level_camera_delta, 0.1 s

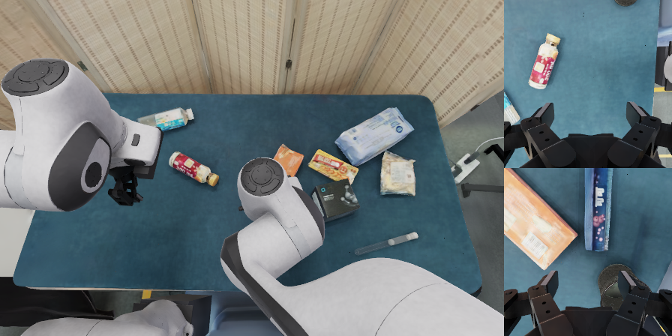R 19 725 162, 3 100 2, 28 1 -96, 70. L -254 564 215, -2 100 0, -8 0 -100, 85. Camera 867, -2 92 39, 100 2 0

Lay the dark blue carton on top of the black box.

R551505511499497497500
